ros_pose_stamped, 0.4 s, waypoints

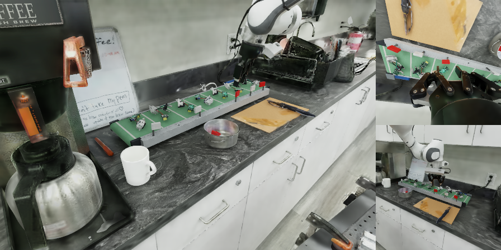R 687 -8 129, 19 8 -98, -43 90 -1, 55. Camera 46 625 425, 75 -45 -49, -52 -86 -1
pose: {position: {x: 0.6870, y: -0.0083, z: 0.1288}, orientation: {x: -0.219, y: 0.970, z: 0.020, w: 0.102}}
gripper: {position: 0.0553}

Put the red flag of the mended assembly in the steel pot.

pose: {position: {x: 0.6854, y: -0.0078, z: 0.1288}, orientation: {x: -0.220, y: 0.970, z: 0.021, w: 0.101}}
gripper: {position: 0.0550}
